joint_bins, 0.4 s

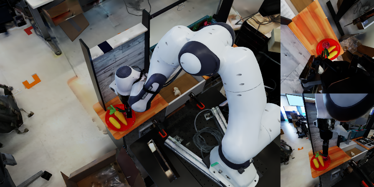R joints 3 39 16 -123 -30 158 -19, 501 204 261, -1 1 -100, -88 47 1, 88. Camera -36 487 1414, 43 -29 -85, -56 -83 0

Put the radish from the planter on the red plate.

128 128 128 128 128 128 128 255
